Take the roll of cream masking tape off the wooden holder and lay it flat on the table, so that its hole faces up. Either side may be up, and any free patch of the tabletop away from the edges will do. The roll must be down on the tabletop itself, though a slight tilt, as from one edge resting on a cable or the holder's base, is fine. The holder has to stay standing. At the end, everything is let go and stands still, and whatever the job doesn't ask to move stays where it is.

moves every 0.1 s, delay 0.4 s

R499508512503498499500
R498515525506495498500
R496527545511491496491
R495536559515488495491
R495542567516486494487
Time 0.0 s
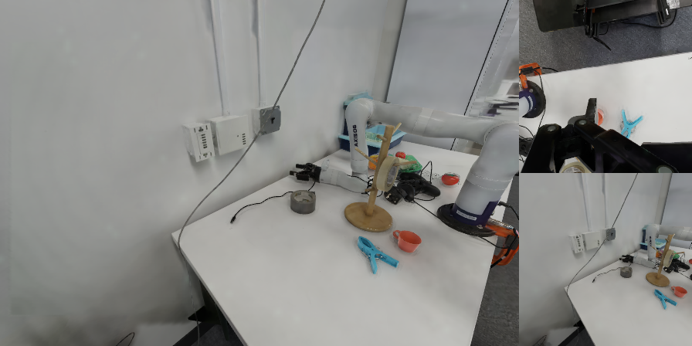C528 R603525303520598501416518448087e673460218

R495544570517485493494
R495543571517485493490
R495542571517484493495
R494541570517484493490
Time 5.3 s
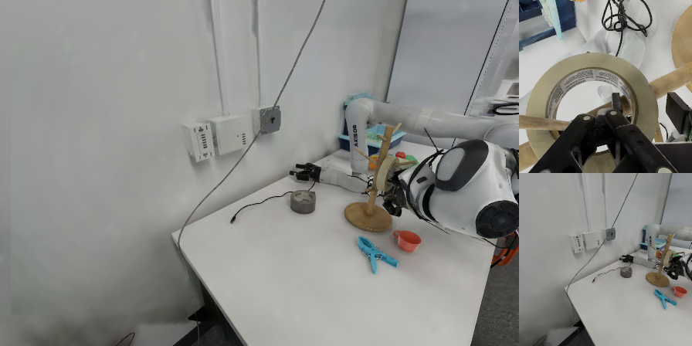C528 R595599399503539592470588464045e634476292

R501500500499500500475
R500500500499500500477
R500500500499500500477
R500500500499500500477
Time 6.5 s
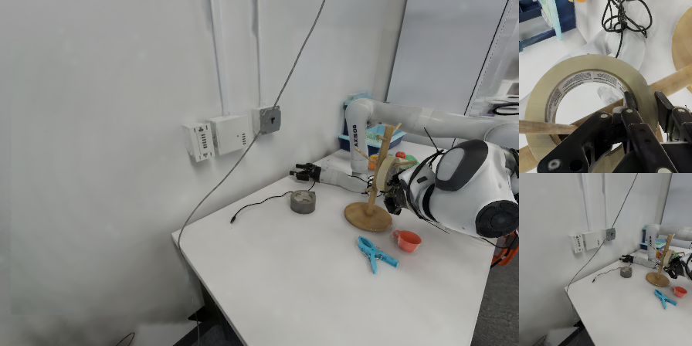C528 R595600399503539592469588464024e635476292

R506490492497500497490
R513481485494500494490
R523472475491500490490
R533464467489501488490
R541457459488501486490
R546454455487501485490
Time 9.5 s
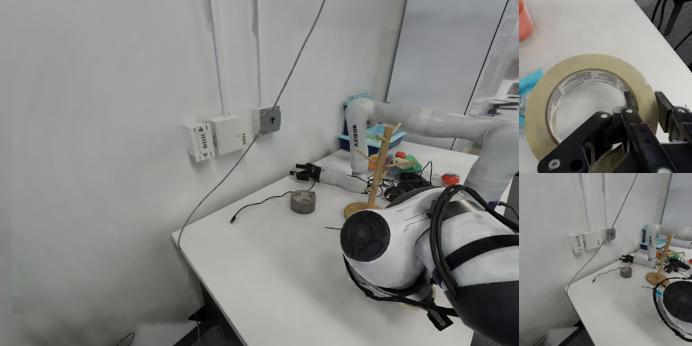C528 R580626318562576518523505403024e614482284

R510493493499502493490
R510493492499502494490
R508495493499501495490
R506497496500501496490
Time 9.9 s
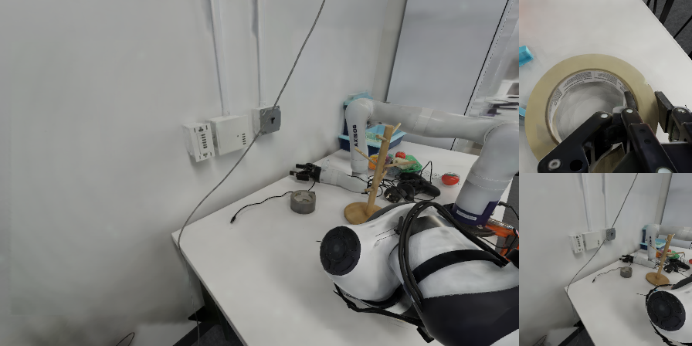C528 R578629317564575516523501403024e610487286

R504498498
R502500501
R501501502
R501501502
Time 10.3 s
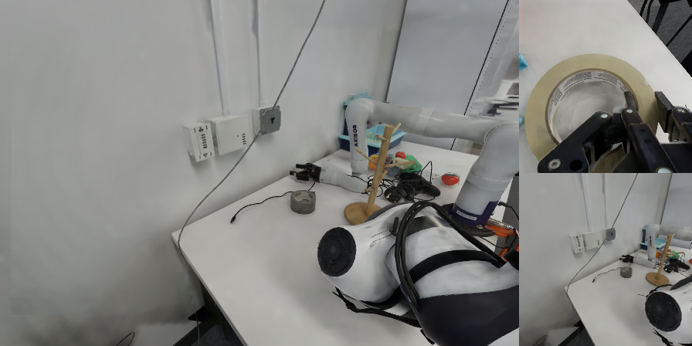C528 R580627315568572514521499402024e609487286

hold
hold
hold
hold
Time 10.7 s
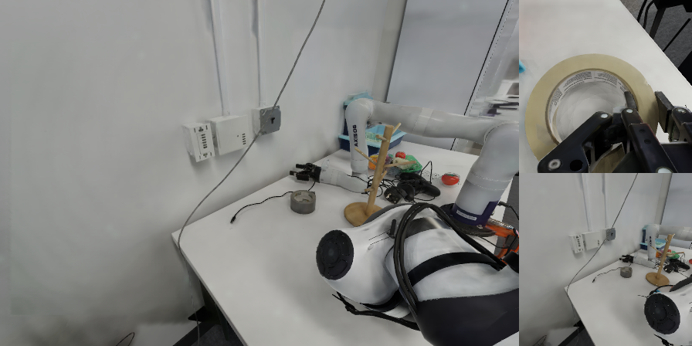C528 R581627315569571514521499402024e609487286

R500506500
R500512500
R500516500
R500518501499500501490
R499517501
R498515502
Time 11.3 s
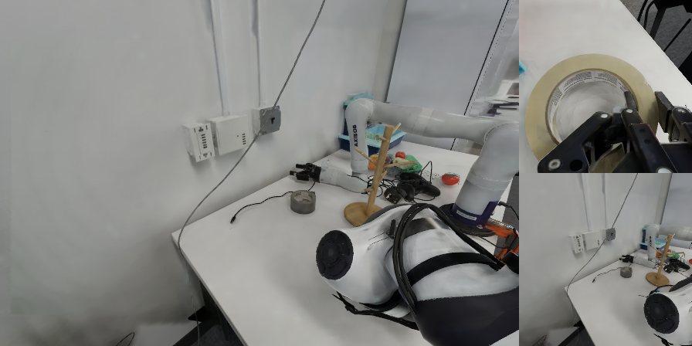C528 R581628315569571514521499402024e609488286

R497512503501499503490
R496510503501499503490
R496507503502499503490
R496506504502499503490
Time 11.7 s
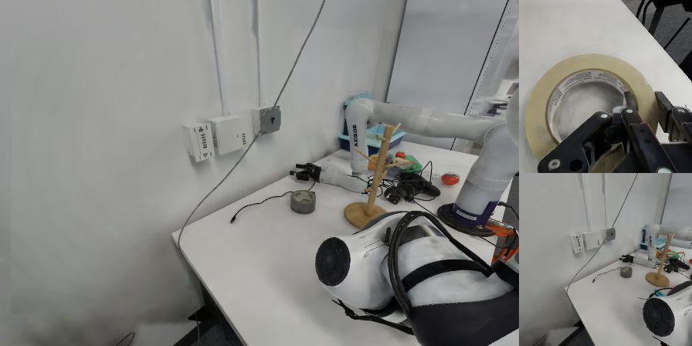C528 R582632314570570512520497402024e607490287

R496505504502499503490
R497505504502499503490
R497505503502499503490
R498504503
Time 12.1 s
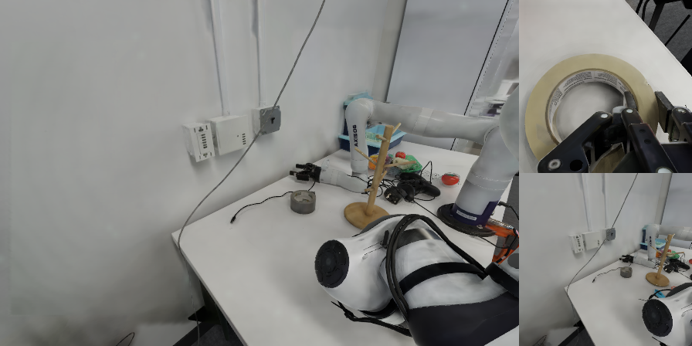C528 R582633314570570512520497402024e607491288

R499504503
R500503501
R501502500
R502502499
R502502499
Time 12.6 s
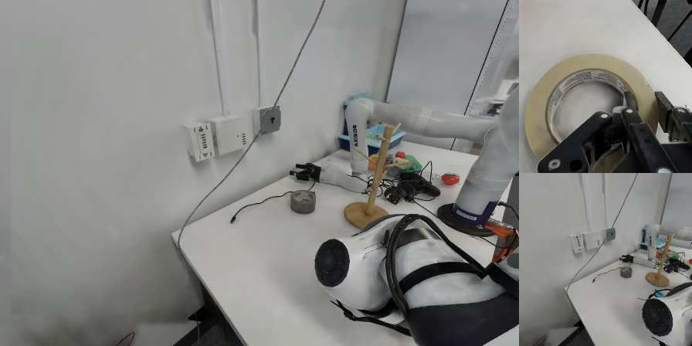C528 R580633315569572513520499402024e607491288

R502502499
R501502499
R501502499
R502502499
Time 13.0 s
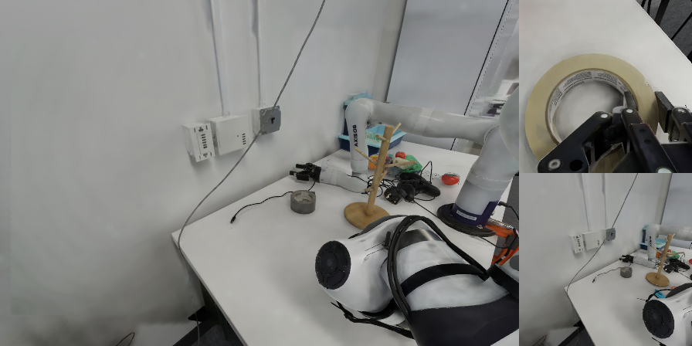C528 R580633315568572514521499402024e607491288

R501502499
R501502499
R501502499
R501502499499500500525
R501501499499500500525
R501501499499500500525
R502499500499500499516
R501497501500500499508
R500496502
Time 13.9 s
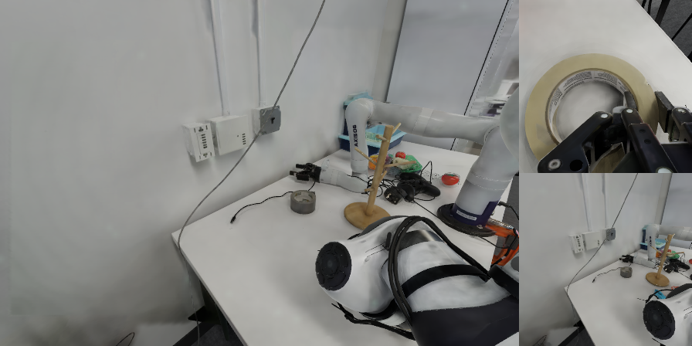C528 R581634315568572514521499402036e607491288

R500496502
R500497501
R500497501
R499497501
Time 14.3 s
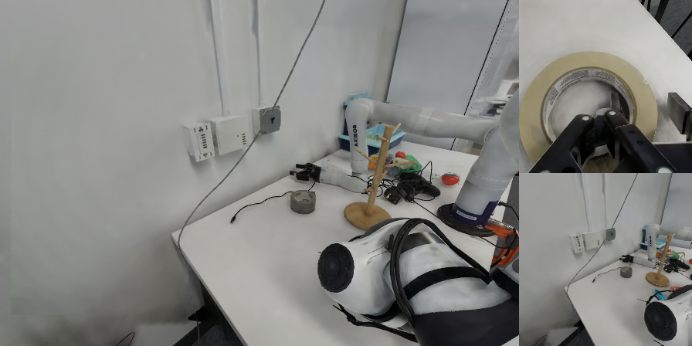C528 R581635315568572514521499402048e607491288

R499497501
R499497501
R498490500
R496485499
R491474497
R487466495
R483458493
R481454491
R483459490497502500500
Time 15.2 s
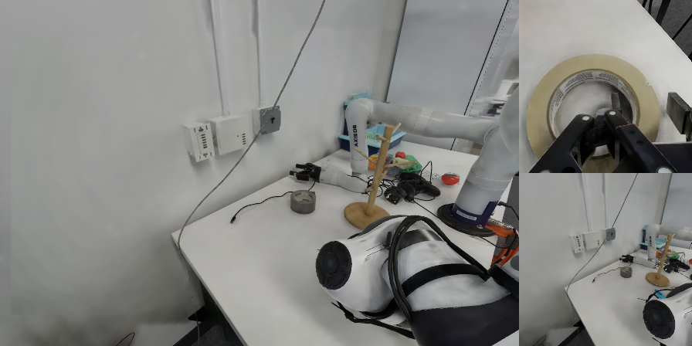C528 R580632316568571515521500402048e607490287

R486466489497502500500
R492479490497502500500
R496490490497502500500
R499497490497501500500
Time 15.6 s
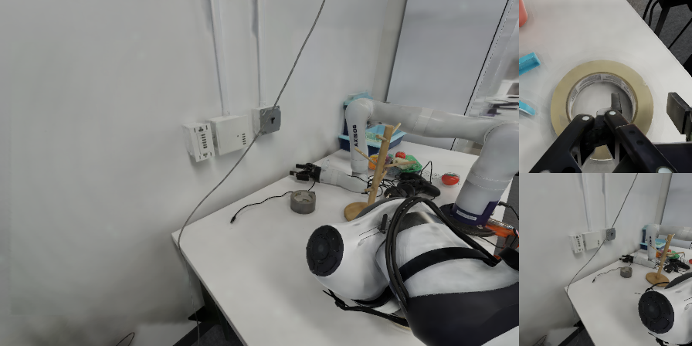C528 R574620316568571517523501403048e609486284

R500499490497501500500
R500500490497501500500
R500500490497501500500
R500499492
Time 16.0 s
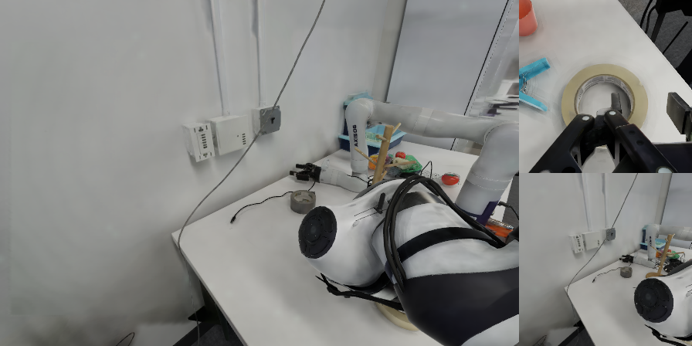C528 R572615316568572517522502403048e610484282

R501499495
R501499498
R502498501
R502498502
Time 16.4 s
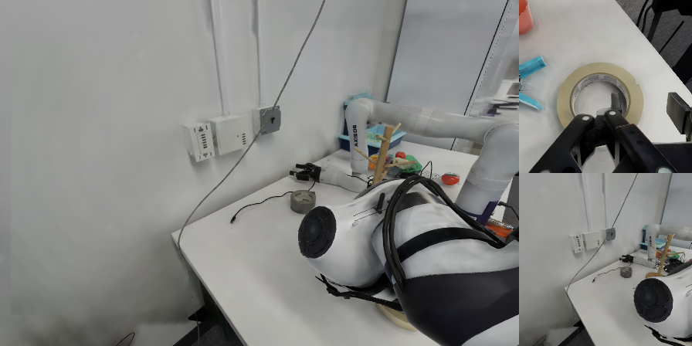C528 R572616314568572515522500402048e610484282

R502498502
hold
hold
hold
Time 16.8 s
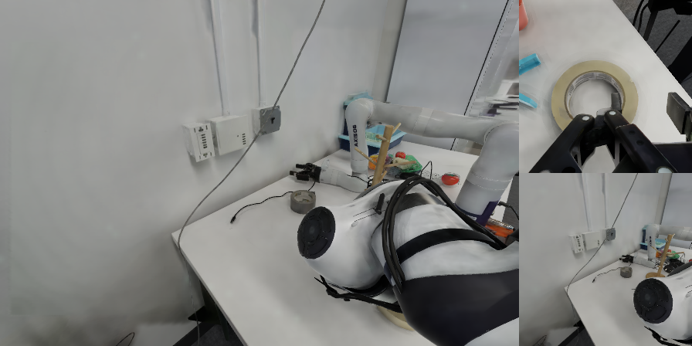C528 R572615313568572514521499402048e610483282

hold
hold
hold
hold
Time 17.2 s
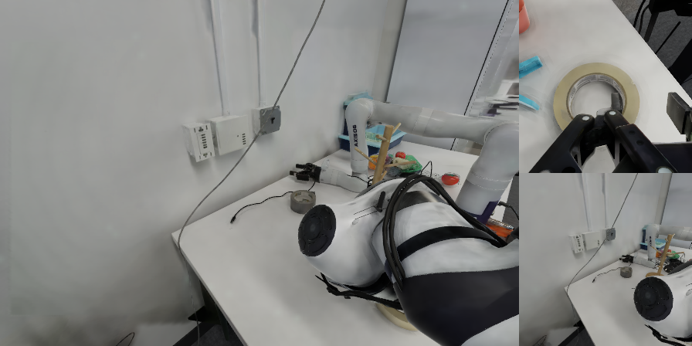C528 R572615313568572514521499402048e610483281

hold
hold
hold
hold
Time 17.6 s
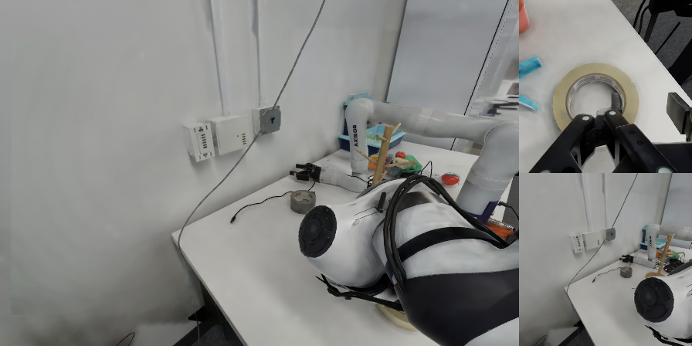C528 R572615313568572514521499402048e610483281

hold
hold
hold
hold
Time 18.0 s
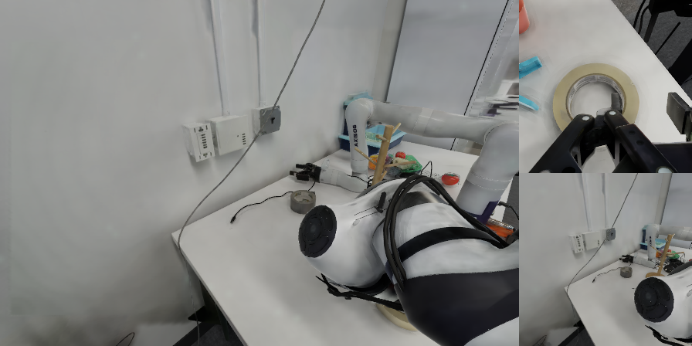C528 R572615313568572514521499402048e610483281

hold
hold
hold
hold
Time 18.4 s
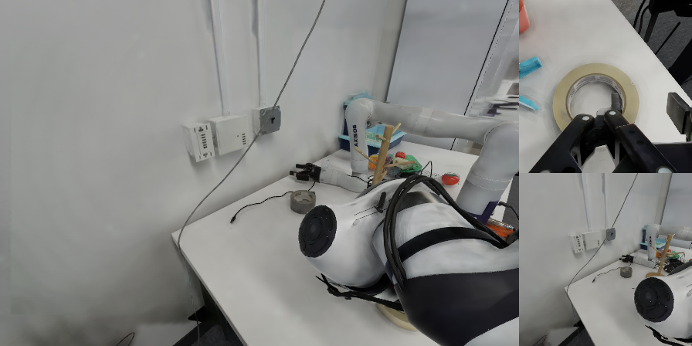C528 R572615313568572514521499402048e610483281

done
